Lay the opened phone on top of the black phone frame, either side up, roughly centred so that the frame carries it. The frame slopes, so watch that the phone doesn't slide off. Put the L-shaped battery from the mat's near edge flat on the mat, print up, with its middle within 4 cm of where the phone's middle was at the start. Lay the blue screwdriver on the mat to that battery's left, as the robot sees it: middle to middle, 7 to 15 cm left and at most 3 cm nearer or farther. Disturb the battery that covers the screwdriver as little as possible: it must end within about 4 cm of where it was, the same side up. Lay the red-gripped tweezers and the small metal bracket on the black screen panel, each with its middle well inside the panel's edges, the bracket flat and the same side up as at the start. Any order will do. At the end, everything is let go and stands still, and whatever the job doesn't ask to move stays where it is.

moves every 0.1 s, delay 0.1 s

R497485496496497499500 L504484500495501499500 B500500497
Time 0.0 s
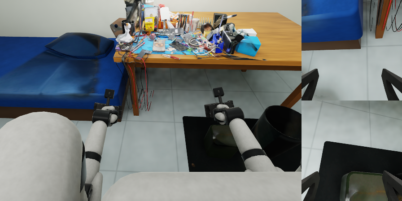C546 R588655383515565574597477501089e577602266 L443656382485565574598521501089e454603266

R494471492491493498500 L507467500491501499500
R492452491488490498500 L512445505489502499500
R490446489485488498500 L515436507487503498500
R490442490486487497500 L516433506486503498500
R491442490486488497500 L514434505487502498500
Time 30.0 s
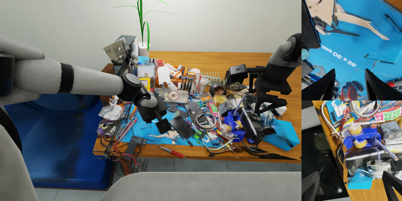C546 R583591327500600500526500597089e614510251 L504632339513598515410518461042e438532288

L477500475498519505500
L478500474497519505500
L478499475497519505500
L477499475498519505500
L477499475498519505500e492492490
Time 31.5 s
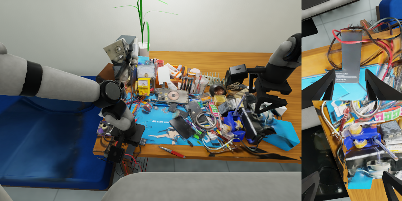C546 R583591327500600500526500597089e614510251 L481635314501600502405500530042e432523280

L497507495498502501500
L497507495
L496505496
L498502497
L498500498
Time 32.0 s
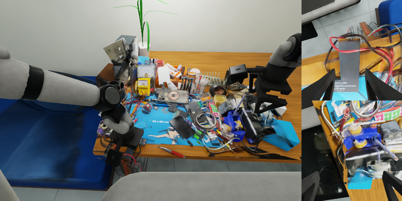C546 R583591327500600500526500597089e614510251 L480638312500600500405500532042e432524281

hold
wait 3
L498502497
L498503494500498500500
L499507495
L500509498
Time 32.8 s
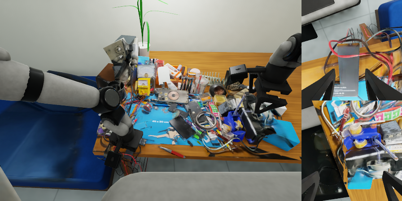C546 R583591327500600500526500597089e614510251 L479640311500600500405500531042e432525281

L501507499
L499504500
hold
hold
hold
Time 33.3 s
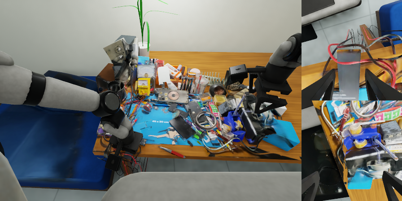C546 R583591327500600500526500597089e614510251 L479642310500600499405500531042e432527281

hold
L500500500500500501477
L500500500500500501477
L500499500500500500486
L500499500500500500489
L500499500500500500489
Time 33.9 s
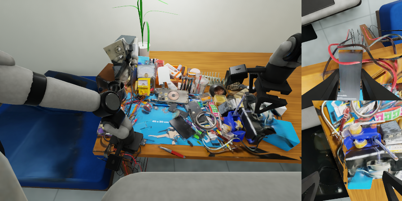C546 R583591327500600500526500597089e614510251 L479642310500600499405500531030e432527281

L500499500500500500489
L501498503502500499490
L502496507503500499490
L504495513504500499490
L506494517503500499490
L505490521
L507485524500500500490
L508480525499499500490
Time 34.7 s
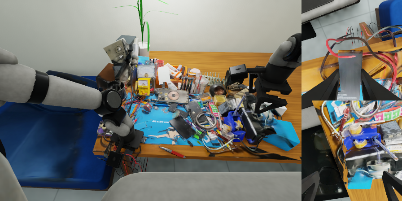C546 R583591327500600500526500597089e614510251 L480642313500600499405500531030e433527282

L510474529500500500490
L505483512
L502493503
L501497500
L501497500
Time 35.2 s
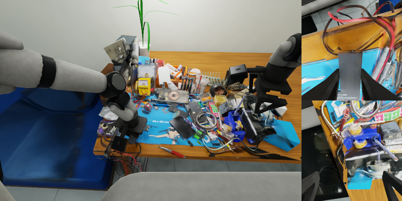C546 R583591327500600500526500597089e614510251 L483635322501600500405501531030e436525285

L500497500
L500498500
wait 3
L510499503500493500490
L519500507500487500490
L526501510501484500490
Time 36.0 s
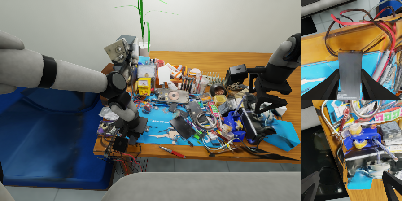C546 R583591327500600500526500597089e614510251 L484635321499600498403500525030e437525285

L528500511501483500490
L528501510500483500490
L527501510500484500490
L517501506500490500490
L515501505500491499490
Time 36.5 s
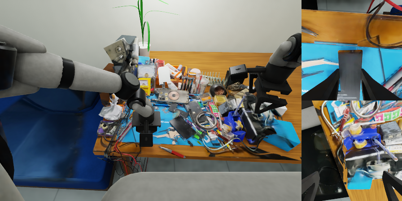C546 R583591327500600500526500597089e614510251 L497636326499600498400499498030e440529290

L514501507501489500490
L515501507501489500490
L511500502500494499490
L507503501
L505505502500498500490
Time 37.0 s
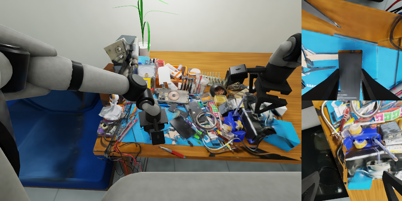C546 R583591327500600500526500597089e614510251 L502637328499600499401499483030e442532292

L505506503
L505505502
L504506503501498500490
L503503503
L502502502
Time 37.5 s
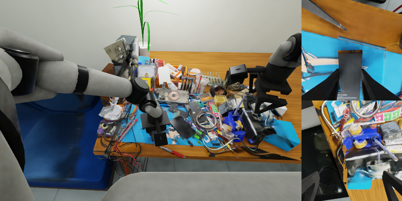C546 R583591327500600500526500597089e614510251 L504640328499600498402499481030e444535293

L501502502
L500502502501500500515
L500501502501500500515
L500500502501500500512
L500499502
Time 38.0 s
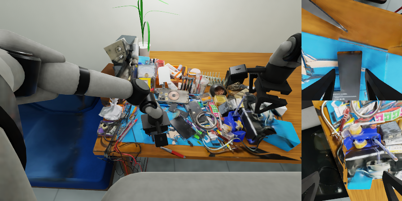C546 R583591327500600500526500597089e614510251 L504641328499600498402499481042e444536293

L500499502
L500499502
hold
hold
hold
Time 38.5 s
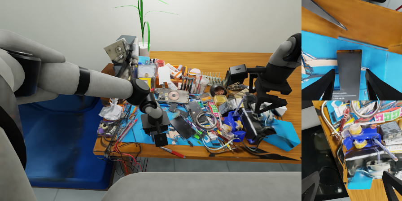C546 R583591327500600500526500597089e614510251 L504641329499600499402499481043e444535293

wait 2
L501485501
L501471501
L503469508500494499477
L499478516500487500477
L498490518500482500487
L500496518499480500500
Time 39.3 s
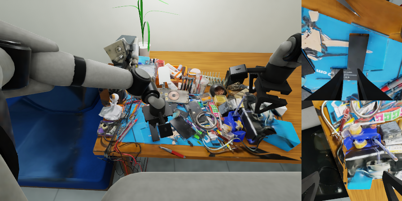C546 R583591327500600500526500597089e614510251 L506632333500600500404500470019e443531292

L500499521499479500500
L500501520499480501500
L504501519499481500500
L505500519499480499500
L503500520499480500500
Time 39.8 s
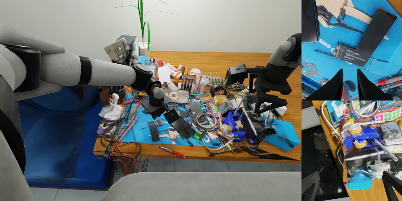C546 R583591327500600500526500597089e614510251 L505632344500600500421500438019e445535294

L503501519498480500500
L504501519499480499500
L504501518499480499500
L503501518498480500500
L504500519498480500500
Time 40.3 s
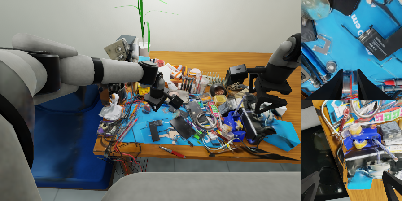C546 R583591327500600500526500597089e614510251 L506632355500600500449500414019e450540298

L505500519499481499500
L506501518499481499500
L505502516499481499500
L505503513498483499500
L505502508498488499500
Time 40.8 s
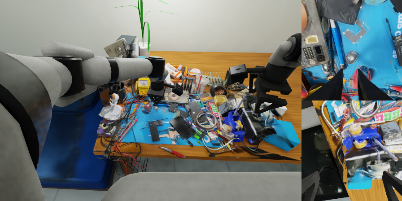C546 R583591327500600500526500597089e614510251 L507632366500600501481501402019e458545301

L504505503499494499500
L503507500499497499500
L501508500
L500507502
L502506503500499500500
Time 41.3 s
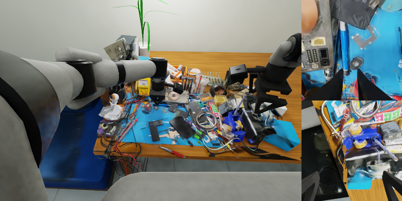C546 R583591327500600500526500597089e614510251 L508636367500600499490499401019e462548302

L501506504
L502504502500499499500
hold
hold
hold
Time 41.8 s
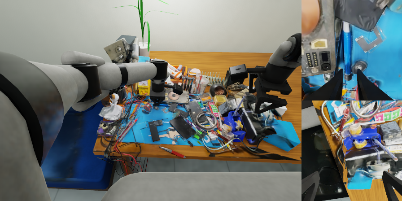C546 R583591327500600500526500597089e614510251 L508638368500600499492499400019e464550302

L500498501
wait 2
L499500501500499501500
L499502502
L501507501
L501512500
L501511499
L501506499
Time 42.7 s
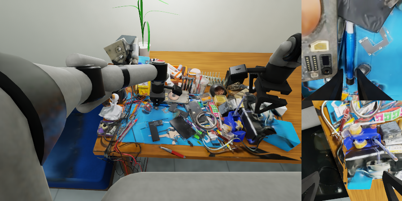C546 R583591327500600500526500597089e614510251 L508641369500600499493499400019e465551302

hold
hold
L501501500501500501480
L501501500501500501480
L500501499500500500489
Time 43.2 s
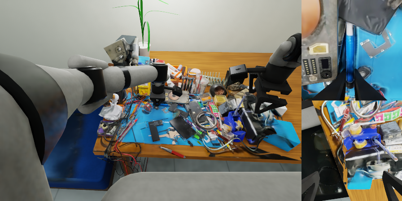C546 R583591327500600500526500597089e614510251 L508642369500600500493500400011e466552303

L499500499499499500490
L498501498499499500490
L494499499500500501490
L490497499500500503490
L488492502500501506490
L483490503501502510490
L484487504501502511490
L484486506502502511490
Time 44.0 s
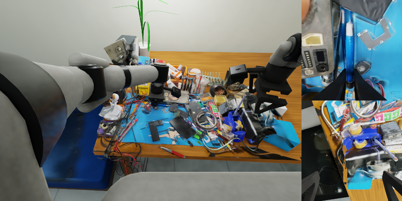C546 R583591327500600500526500597089e614510251 L504641369492600499491499400011e466550303

L490485506502502507490
L497485504501501503490
L499479503500500495490
L501474502499500488490
L498476502499500488490
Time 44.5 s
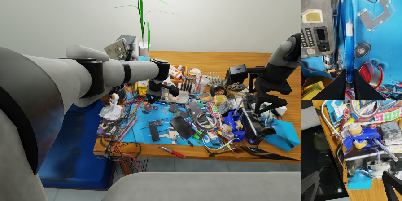C546 R583591327500600500526500597089e614510251 L501636369488599499489498401011e466546303

L494479505501499490490
L499488502501500494490
L502492502
L502495501
L503495501
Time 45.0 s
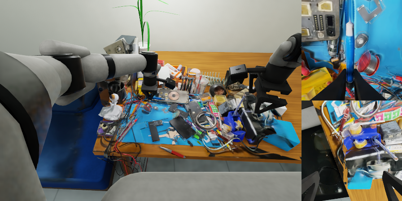C546 R583591327500600500526500597089e614510251 L499631370499600499490499400011e458544301

L503495501
L503495501
L502496501
L501496501
L501497501
L501498501
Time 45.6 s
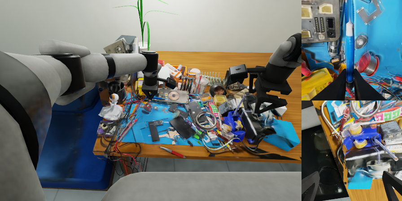C546 R583591327500600500526500597089e614510251 L500630370499600499490499401011e458543301

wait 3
L500499496500508500490
L501499492500516500490
L498498490500519501490
L494500489500519502490
L496499489500520501490
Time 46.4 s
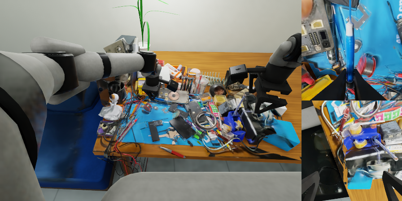C546 R583591327500600500526500597089e614510251 L502629368502600500469500405011e455542300

L497499489500520501490
L496499489500520502490
L497500489499520502490
L498500489499520501490
L497500489500519501490
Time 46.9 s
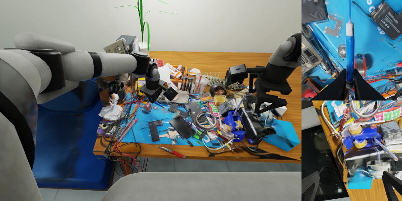C546 R583591327500600500526500597089e614510251 L503629362502600499437501422011e451539298

L495501489500519502490
L497500490500520501490
L498499491501520501490
L496500491501520501490
L494501491500519501490
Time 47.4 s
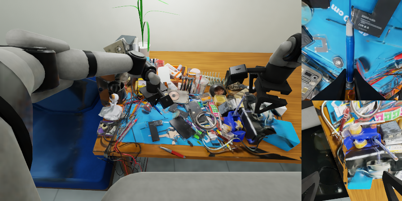C546 R583591327500600500526500597089e614510251 L503629357501600499414501449011e449538297

L496501492500519501490
L494501493501519501490
L494502493501520501490
L495502493500520501490
L493502494500519502490
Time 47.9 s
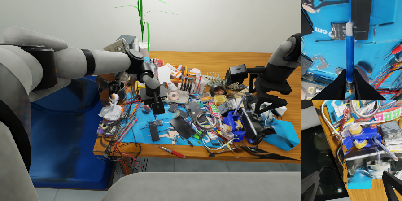C546 R583591327500600500526500597089e614510251 L502629352501600499401501483011e449537297

L493502492500519501490e498503500
L495502490500520500490e497504499
L493504491500519500490
L492506488500520500490
L490506491500520500490
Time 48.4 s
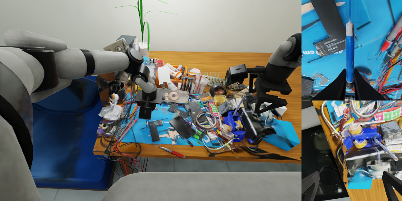C546 R583591327500600500526500597089e614510251 L498631348500600499402500519011e449538297

L489505492500520500490
L488506492500519501490
L489507491499519500490
L491508493499520500490
L491509494500520500490
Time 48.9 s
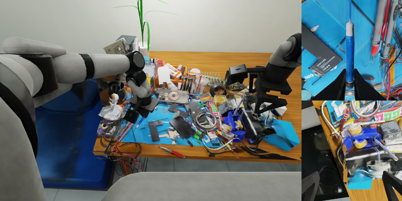C546 R583591327500600500526500597089e614510251 L493633345500600499415500552011e447541297

L495511494500512500490
L496512495499504500490
L497510497
L498509498
L498509499
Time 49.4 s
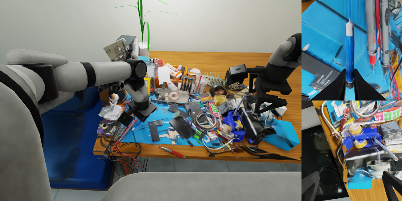C546 R583591327500600500526500597089e614510251 L491638343500600499423501564011e446545296

L497509499500501501490
L497507499
L499505500
L499505501
L499504501501500500514
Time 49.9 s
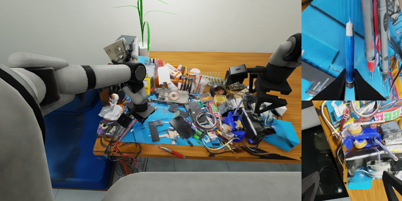C546 R583591327500600500526500597089e614510251 L490640343499600498424500564011e446547296

L500503500501500500508
L499502500500500500506e502495501
Le502496501
hold
hold
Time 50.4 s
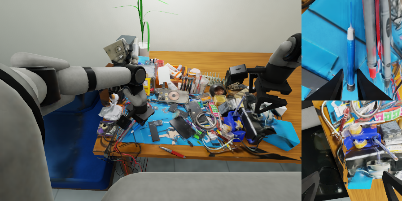C546 R583591327500600500526500597089e614510251 L490642342499600498424501565019e446546296

hold
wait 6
L505486500
L510473499
L516472501501497500500
L521479502501494500500
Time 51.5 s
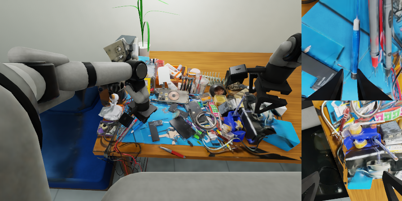C546 R583591327500600500526500597089e614510251 L492636342500600498422501563019e447544296

L515490503500488500523
L510495503500483500523
L503496505501480501515
L502498503500480501500
L502498504500480501500
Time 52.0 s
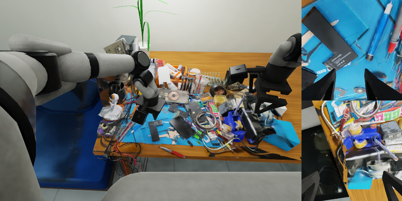C546 R583591327500600500526500597089e614510251 L501632343501600499409502542040e449540297

L500499505500480501500
L501499504500481501500
L501499504500480501500
L502499503500480500500
L503499503500481500500
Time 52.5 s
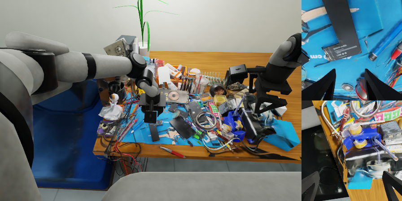C546 R583591327500600500526500597089e614510251 L502632346500600500400501506040e448539297

L504499502499481500500
L504500501499481500500
L505500500499481500500
L505502499499481500500
L505501500499481500500
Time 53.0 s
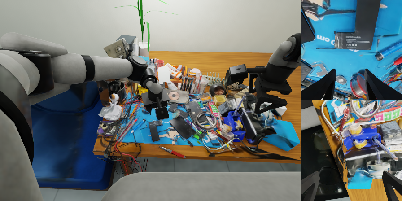C546 R583591327500600500526500597089e614510251 L505632350501600501404501471040e447539296

L505501500499481500500
L505501500499481500500
L506501499499481499500
L507501499498482499500
L507501499498482499500
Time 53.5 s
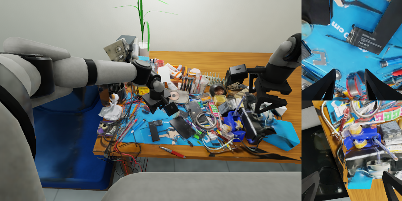C546 R583591327500600500526500597089e614510251 L506632352500600501421501439040e447541296

L507501500499481500500
L510500500499481499500
L511499500499482499500
L509499501499481499500
L511499500499481499500
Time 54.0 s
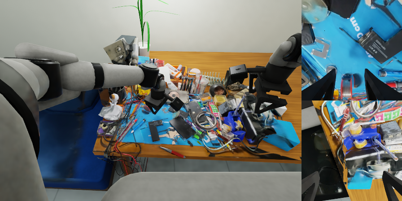C546 R583591327500600500526500597089e614510251 L507634354499600500447499415040e449543297

L512499501499482499500
L511500501500482498500
L510500501500481498500
L508501502500481499500
L510501502499481499500
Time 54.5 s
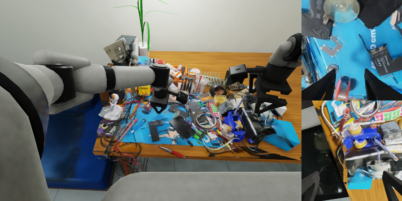C546 R583591327500600500526500597089e614510251 L510634355499600500479500402040e454548299

L510500503499481499500
L509500503500481499500
L508501503500481499500
L508502502499481499500
L508502502499481499500
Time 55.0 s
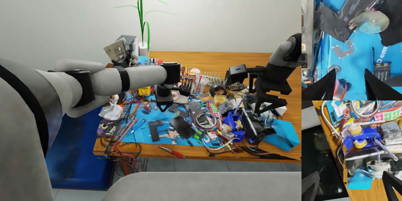C546 R583591327500600500526500597089e614510251 L513634358499600500514500401040e461553301

L508502501500481499500
L508503500500481499500
L507505500499480499500
L506507500499488499500
L505508499499496499500
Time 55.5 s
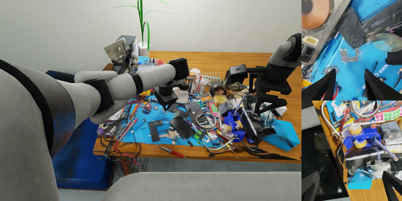C546 R583591327500600500526500597089e614510251 L516635359500600500546500411040e468560302

L502507501
L501507502501498501500
L502506503
L504505501e505498501
L501503501e502496501
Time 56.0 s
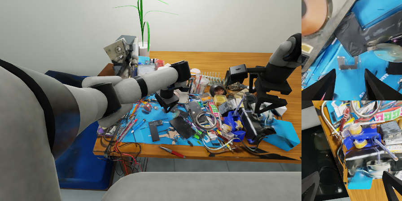C546 R583591327500600500526500597089e614510251 L517639359499600500550500413040e472563301

hold
L502497503
L501498502
L501498501
L500498501
